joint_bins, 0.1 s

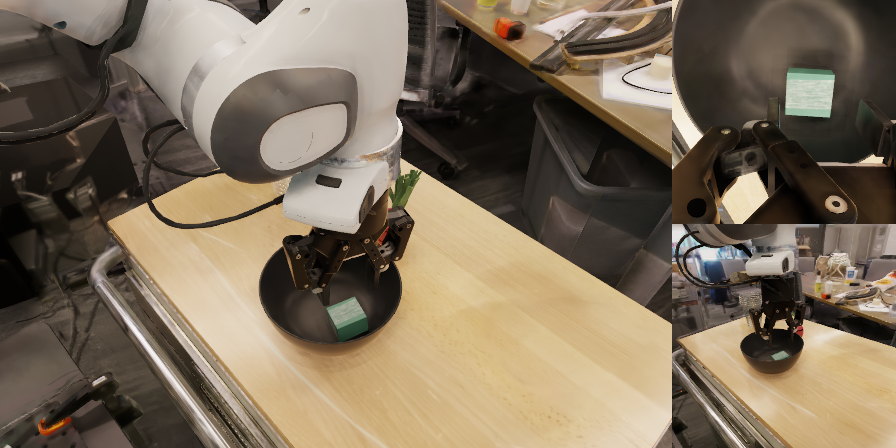R joints 0 -4 -9 -139 -3 135 102, 470 -79 76, -1 -1 -100, 95 -32 -1, 58. Camera 211 -345 542, 48 53 -70, 74 -67 0

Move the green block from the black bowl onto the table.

128 131 128 127 129 132 127 169
